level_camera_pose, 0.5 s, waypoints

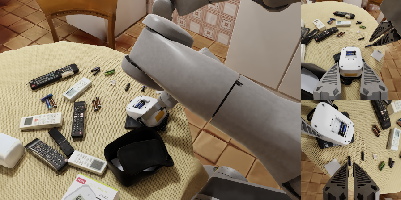R -21 827 846, -21 98 -5, -92 -18 34, 19. L 10 802 675, -41 86 29, 58 0 81, 93. Camera 865, 0 75 66, 100 0 0
R495707461479598495408482534019 L502700419459586529558500581093

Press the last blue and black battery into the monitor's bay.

R494710459480598494407483533019 L502700419459586529558500582053
